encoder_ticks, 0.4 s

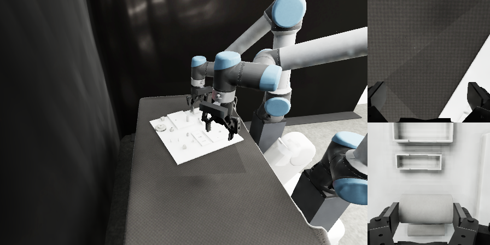R joints -208 -82 129 -137 -90 -136, 436 -331 56, 0 0 -100, 95 32 0, 54. L joints -213 -92 113 -111 -90 -78, 449 119 207, 0 0 -100, 71 -70 0, 85. Camera 672 709 696, -12 -81 -57, -99 15 -1
-319,1115,3521,487,1022,497,54,-375,1000,3337,788,1024,1158,85

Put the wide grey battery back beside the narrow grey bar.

-318,1130,3531,463,1022,497,14,-375,1000,3337,788,1024,1158,85
